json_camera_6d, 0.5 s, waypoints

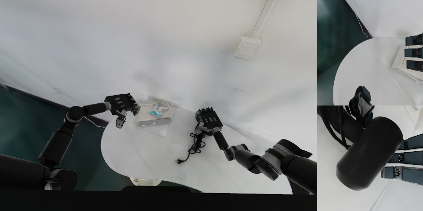R 278 146 1058, -4 64 77, -45 68 -58, 34, tips -108 -50 141, -121 -125 125, -88 -134 130, -52 -136 121. L -218 87 914, -43 69 59, 14 -59 79, 114, tips -111 42 144, -160 173 125, -135 195 128, -108 214 120. Base. Camera 946, 2 -64 -77
{"right": {"position": [0.278, 0.146, 1.058], "rotation": [0.892, 0.369, -0.261, -0.451, 0.675, -0.584], "gripper": 0.034, "thumb": [-0.108, -0.050, 0.141], "index": [-0.121, -0.125, 0.125], "middle": [-0.088, -0.134, 0.130], "ring": [-0.052, -0.136, 0.121]}, "left": {"position": [-0.218, 0.087, 0.914], "rotation": [-0.895, -0.417, -0.158, 0.136, -0.592, 0.794], "gripper": 0.114, "thumb": [-0.111, 0.042, 0.144], "index": [-0.160, 0.173, 0.125], "middle": [-0.135, 0.195, 0.128], "ring": [-0.108, 0.214, 0.120]}, "base": [0.000, 0.000, 0.000]}

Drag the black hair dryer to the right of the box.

{"right": {"position": [0.282, 0.150, 1.059], "rotation": [0.892, 0.355, -0.280, -0.452, 0.671, -0.588], "gripper": 0.073, "thumb": [-0.110, -0.054, 0.138], "index": [-0.132, -0.140, 0.139], "middle": [-0.107, -0.161, 0.139], "ring": [-0.080, -0.176, 0.130]}, "left": {"position": [-0.218, 0.087, 0.915], "rotation": [-0.898, -0.413, -0.153, 0.135, -0.590, 0.796], "gripper": 0.114, "thumb": [-0.111, 0.042, 0.144], "index": [-0.160, 0.173, 0.125], "middle": [-0.134, 0.194, 0.129], "ring": [-0.107, 0.213, 0.121]}, "base": [0.000, 0.000, 0.001]}
